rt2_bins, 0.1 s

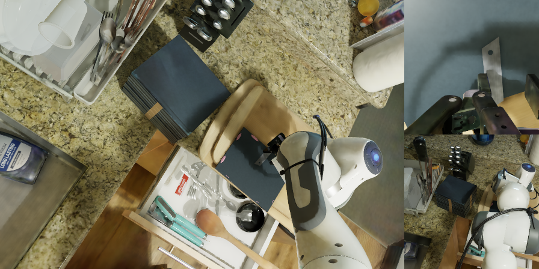R 577 -322 84, 12 10 -99, 76 63 16, 37. Camera 425 240 1000, 19 -35 -92, 3 -93 36

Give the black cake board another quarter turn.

0 121 135 129 134 118 122 138
